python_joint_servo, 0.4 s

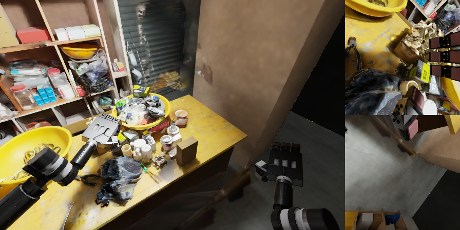R joints 97 -89 -99 -108 -61 48 32, 516 -474 145, 76 18 -62, 19 -98 -6, 117, tips -37 85 167, 69 210 227, 67 239 202, 64 257 170. L joints 37 64 140 85 11 -33 139, 715 290 170, 37 -71 -61, -86 -51 8, 68, tips -24 -98 157, -15 -167 177, -22 -190 153, -23 -207 124. Torso joints 80. Base. Camera 112 -4 816, 78 -2 -62, -3 -100 0
right.servo_j([1.699, -1.547, -1.719, -1.882, -1.067, 0.834, 0.562])
right.gripper.move(0.117)
right.move_thumb(-0.037, 0.085, 0.167)
right.move_index(0.069, 0.210, 0.227)
right.move_middle(0.067, 0.239, 0.202)
right.move_ring(0.064, 0.257, 0.170)
left.servo_j([0.638, 1.117, 2.440, 1.492, 0.193, -0.579, 2.423])
left.gripper.move(0.068)
left.move_thumb(-0.024, -0.098, 0.157)
left.move_index(-0.015, -0.167, 0.177)
left.move_middle(-0.022, -0.190, 0.153)
left.move_ring(-0.023, -0.207, 0.124)
torso.move(0.080)
base.move(0.000, 0.000, 0.000)

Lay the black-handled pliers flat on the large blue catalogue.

right.move_index(0.068, 0.210, 0.227)
right.move_middle(0.066, 0.238, 0.202)
left.servo_j([0.783, 0.924, 2.351, 1.691, 0.162, -0.510, 2.446])
left.move_thumb(-0.023, -0.098, 0.156)
left.move_ring(-0.023, -0.208, 0.124)
base.move(0.000, 0.000, 0.009)
